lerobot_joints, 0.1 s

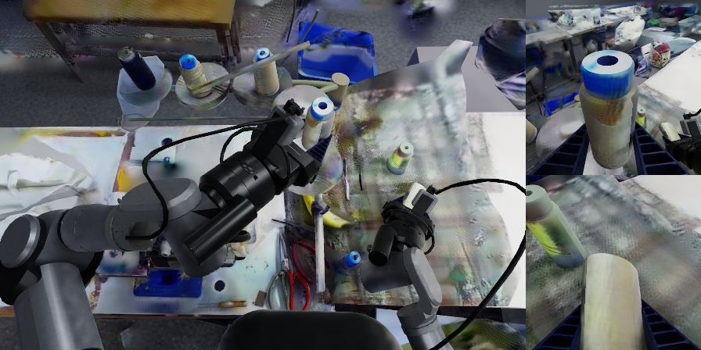R joints -2 -23 15 -118 24 71 -31, 415 -351 56, 71 -44 -55, -53 -85 0, 53. L joints -69 50 -38 -132 36 64 39, 439 -69 412, 69 -67 -27, -70 -71 -1, 44. Camera 150 -1 938, 36 5 -93, 2 -100 -4
{"right_j1.pos": -1.5, "right_j2.pos": -23.3, "right_j3.pos": 15.3, "right_j4.pos": -117.7, "right_j5.pos": 24.1, "right_j6.pos": 70.6, "right_j7.pos": -31.0, "right_grip.pos": 51, "left_j1.pos": -68.5, "left_j2.pos": 49.7, "left_j3.pos": -38.2, "left_j4.pos": -132.2, "left_j5.pos": 35.7, "left_j6.pos": 64.0, "left_j7.pos": 38.9, "left_grip.pos": 42}

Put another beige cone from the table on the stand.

{"right_j1.pos": -1.5, "right_j2.pos": -23.3, "right_j3.pos": 15.3, "right_j4.pos": -117.7, "right_j5.pos": 24.1, "right_j6.pos": 70.6, "right_j7.pos": -31.0, "right_grip.pos": 11, "left_j1.pos": -68.5, "left_j2.pos": 49.5, "left_j3.pos": -38.3, "left_j4.pos": -132.3, "left_j5.pos": 35.2, "left_j6.pos": 63.9, "left_j7.pos": 38.9, "left_grip.pos": 0}
